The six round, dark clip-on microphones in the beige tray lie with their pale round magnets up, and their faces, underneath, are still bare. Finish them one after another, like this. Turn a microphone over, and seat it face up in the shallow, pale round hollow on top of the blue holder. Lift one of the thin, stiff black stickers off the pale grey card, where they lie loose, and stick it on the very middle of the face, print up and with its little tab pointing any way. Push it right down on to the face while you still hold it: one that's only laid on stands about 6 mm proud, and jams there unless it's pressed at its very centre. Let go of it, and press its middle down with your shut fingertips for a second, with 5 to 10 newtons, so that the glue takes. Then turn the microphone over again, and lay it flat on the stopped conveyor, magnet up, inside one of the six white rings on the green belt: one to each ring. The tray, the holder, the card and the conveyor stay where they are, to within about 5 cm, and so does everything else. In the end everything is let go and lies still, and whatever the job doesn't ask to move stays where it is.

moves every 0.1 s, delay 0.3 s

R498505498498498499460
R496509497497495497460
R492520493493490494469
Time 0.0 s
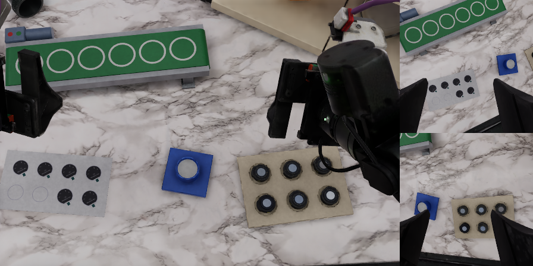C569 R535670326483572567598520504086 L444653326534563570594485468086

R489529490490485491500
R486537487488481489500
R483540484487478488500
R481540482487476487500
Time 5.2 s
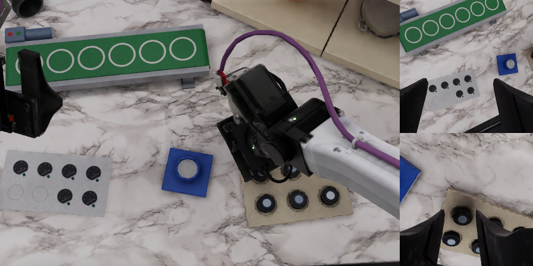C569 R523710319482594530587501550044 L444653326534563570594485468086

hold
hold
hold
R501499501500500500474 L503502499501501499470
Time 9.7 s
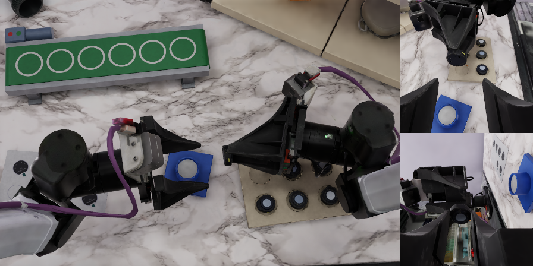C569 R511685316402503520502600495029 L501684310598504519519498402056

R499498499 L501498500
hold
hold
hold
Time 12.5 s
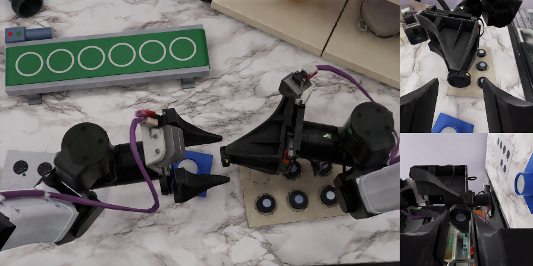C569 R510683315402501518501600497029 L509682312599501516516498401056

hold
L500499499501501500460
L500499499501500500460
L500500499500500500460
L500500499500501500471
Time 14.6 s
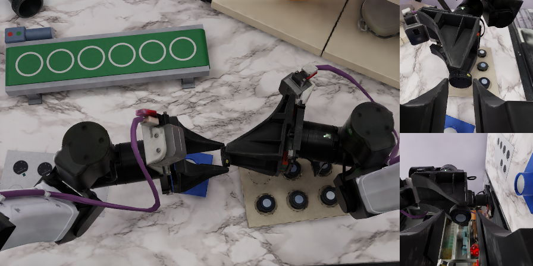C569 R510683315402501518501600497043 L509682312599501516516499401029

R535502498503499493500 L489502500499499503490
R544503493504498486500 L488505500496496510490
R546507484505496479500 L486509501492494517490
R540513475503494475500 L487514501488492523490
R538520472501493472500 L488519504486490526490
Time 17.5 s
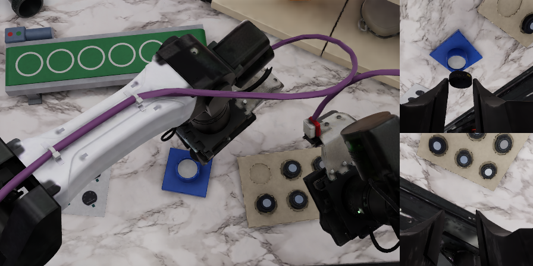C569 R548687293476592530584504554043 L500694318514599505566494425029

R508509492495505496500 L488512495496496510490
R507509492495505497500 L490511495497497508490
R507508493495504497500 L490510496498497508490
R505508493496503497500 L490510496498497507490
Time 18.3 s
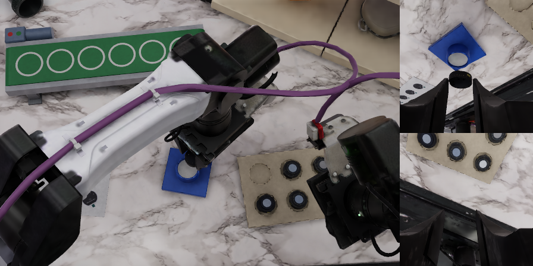C569 R551688291482594530586501550043 L498697317506600501569497428029

hold
L500497500
L501497501
L501497501
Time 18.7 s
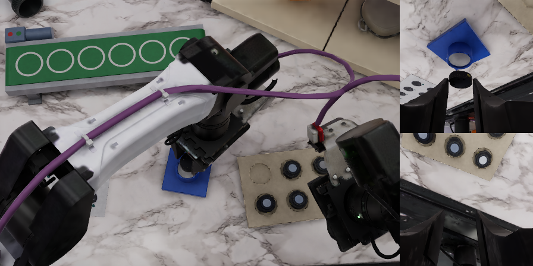C569 R552690290484595528587500549043 L496700316499600499570500429029

L501497501
L501497501
L501497501
L501497501
L502497501
L502497501
L501498501
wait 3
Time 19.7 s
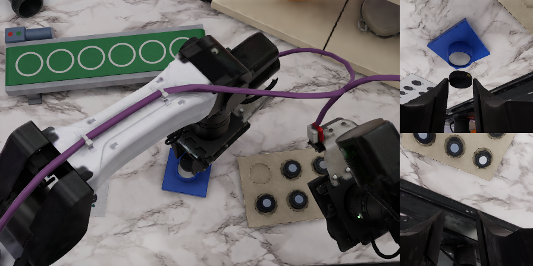C569 R552690290484595528587500549043 L496700316499600499571500429029

L499504501
L498508503
L498512503
L498515503
L497517502
L496516502
L496516502
L496517502
L495518501
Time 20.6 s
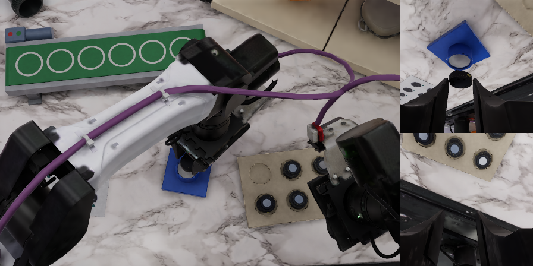C569 R552690291484595528587500549043 L497701316500600499571500429029

L495518501
L495515501
L495513501
L495511501
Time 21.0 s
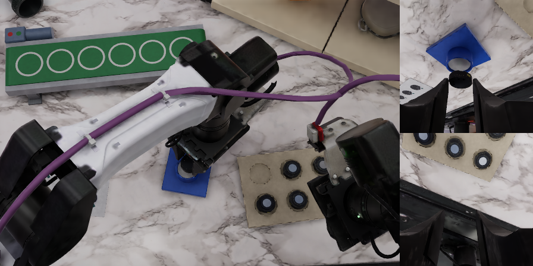C569 R552690291484595528587500549043 L497703316500600499571500429029

L495511501
L495511501
L495510501
L495509501
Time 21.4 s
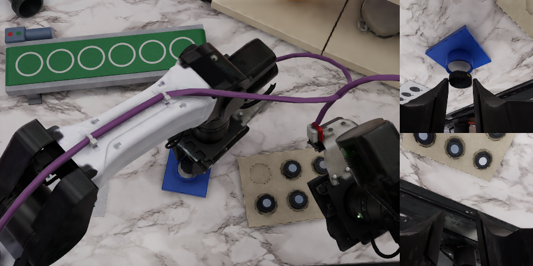C569 R552690291484595528587500549043 L497704316500600499571500429029

L497507501
L499505500
L500504500
L500503499
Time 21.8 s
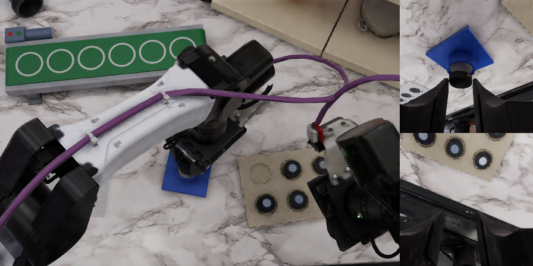C569 R552690291484595528587500549043 L495705316500600499571500429029

L500503499
L500502499
hold
hold
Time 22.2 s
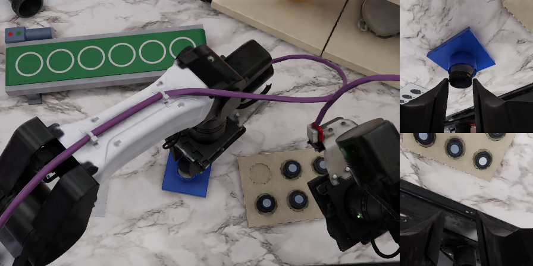C569 R552690291484595528587500549043 L495706317500600499570500429029

hold
hold
hold
L502502500501501499514
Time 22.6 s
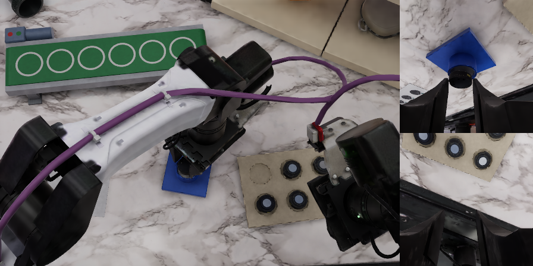C569 R552690291484595528587500549043 L495707317499600499570500429029

L503505500501501499508
L503505499501501499507
L502504499
L500495499
L498488499
L493478499499497500500
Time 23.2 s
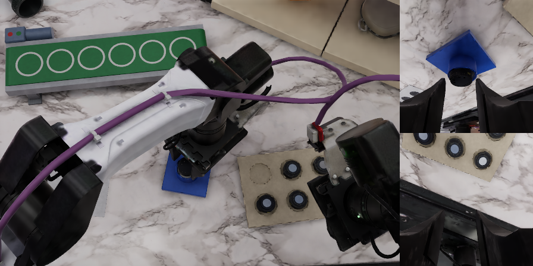C569 R552690291484595528587500549043 L496707317500600499570500429037

L490469500500494500500
L476468502501487499500
L464469504502480498500
L465472502502480498500
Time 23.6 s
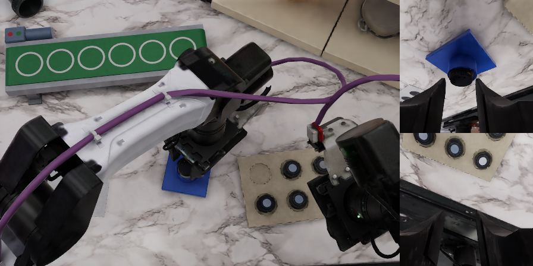C569 R552690291484595528587500549043 L495707316499600498570500429037

L462479501502478498500
L463489501502478498500
L468495498501481499500
L466498501503478498500
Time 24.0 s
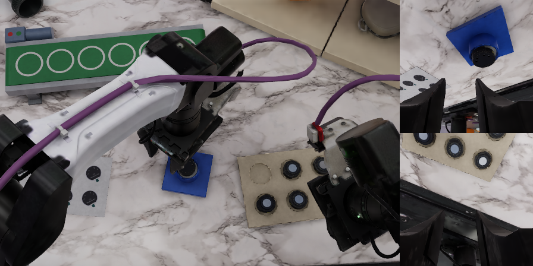C569 R552690291484595528587500549043 L485702318498600498580500440037

L467498505505477497500
L472497503505480497500
L472497505505480497500
L476498506505481497500
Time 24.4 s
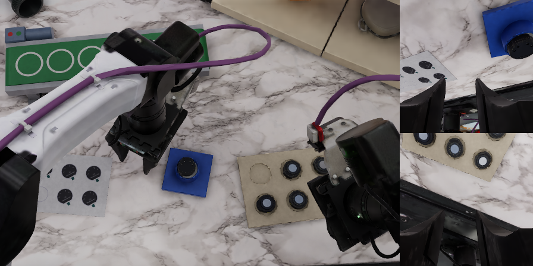C569 R552690291484595528587500549043 L473703316497600495589501455037

L477500504505482497500
L481498504504485497500
L486497504505488497500
L490497504505490497500
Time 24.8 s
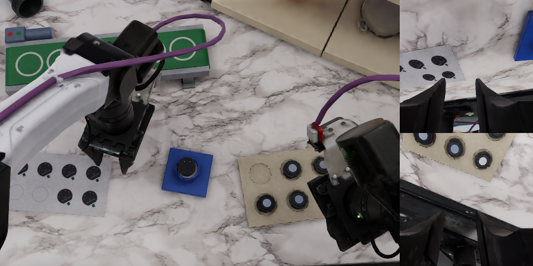C569 R552690291484595528587500549043 L465705317498600496595501470037

L491498503504491498500
L492497503504491498500
L493496503504491498500
L494497502504493498500
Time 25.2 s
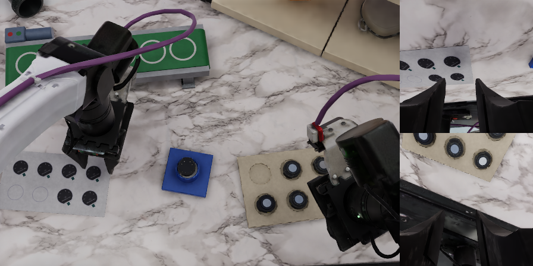C569 R552690291484595528587500549043 L458707317499600496598501481037

L495498502504495498500
L495498503504496498500
L497497503504497498500
L499494503504497498500
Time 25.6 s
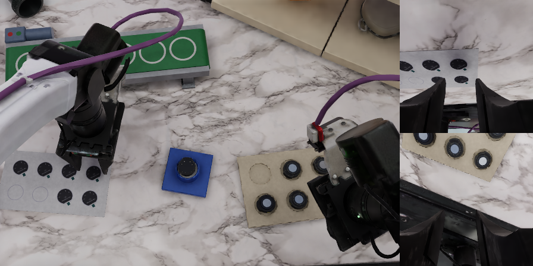C569 R552690291484595528587500549043 L455709317499600496599501487037

L500493503503498498500
L500492502503498498500
L500492502503498498500
L500492501503498498500
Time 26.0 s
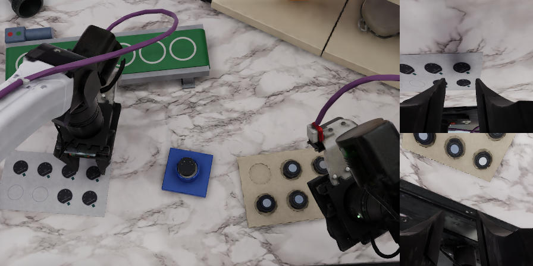C569 R552690291484595528587500549043 L454711317499600497599501488037

L500493501503498499500
L501495500
L501498500
hold
L500502498
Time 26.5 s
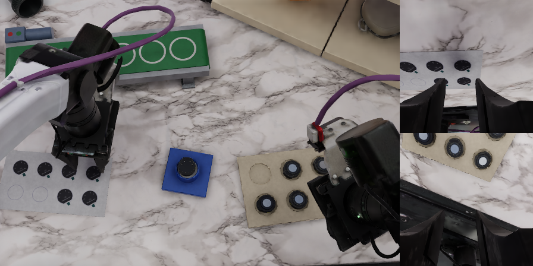C569 R552690291484595528587500549043 L454709318500600499599500489037

L500502498
hold
hold
hold
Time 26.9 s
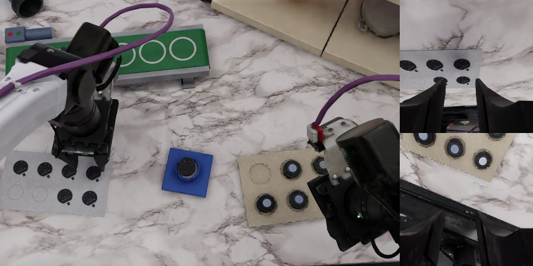C569 R552690291484595528587500549043 L454708318500600500600500490037

hold
L501505501
L502509501
L502511501
L502513500
L502515500
L501515500
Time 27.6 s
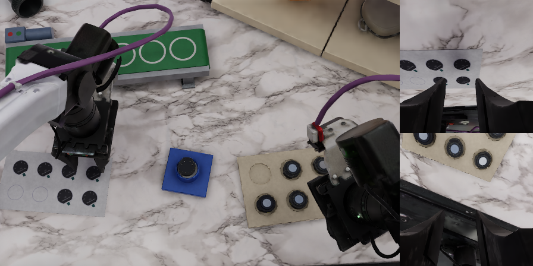C569 R552690291484595528587500549043 L454709317500600500600500491037

L501515500
L501514500
L501511500
L501509500
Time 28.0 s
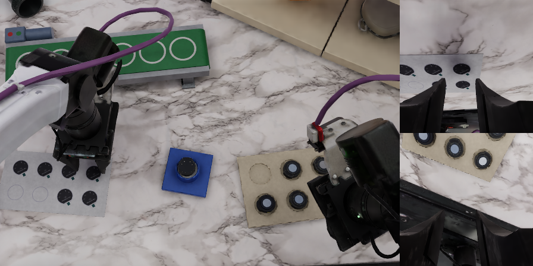C569 R552690291484595528587500549043 L454711317500600500600500491037

L501508500
L501507500
L500507499
L500507499
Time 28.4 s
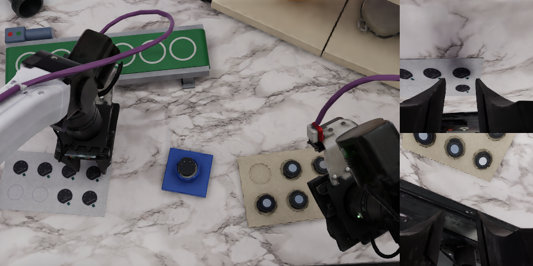C569 R552690291484595528587500549043 L454712318501600501600499491037

L500506499
L501503499
L501501500
hold
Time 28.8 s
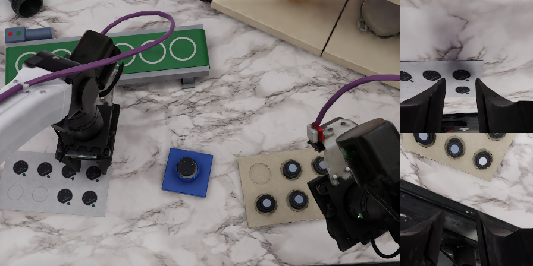C569 R552690291484595528587500549043 L454713318500600500600500491037

hold
hold
hold
L500503500
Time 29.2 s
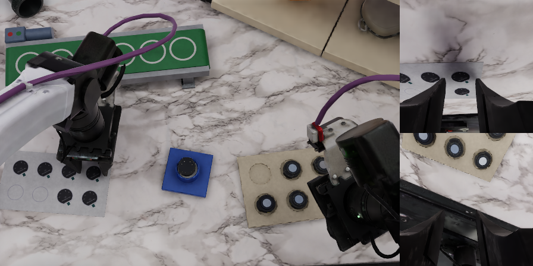C569 R552690291484595528587500549043 L455714317500600499600500491037

L500506499
L500507499
L500509498
L500509499
L500510500
L500513500
L500513500
